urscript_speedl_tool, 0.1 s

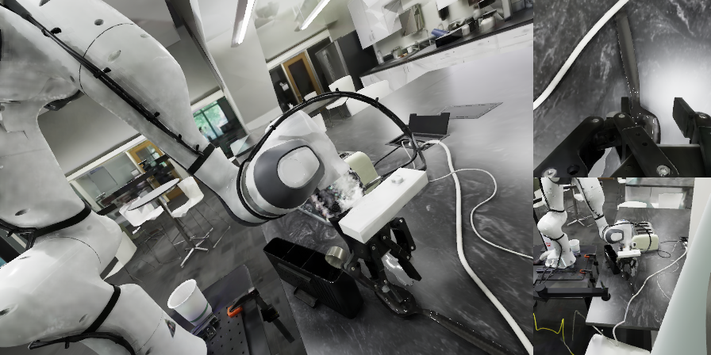R 61 374 290, 17 94 -29, -90 2 -44, 47. Camera 473, -16 30 94, 88 48 0

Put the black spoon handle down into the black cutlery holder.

speedl(in_tool([-0.012, 0.001, 0.057, 0.02, -0.02, -0.15]), a=5)
rq_move(120)
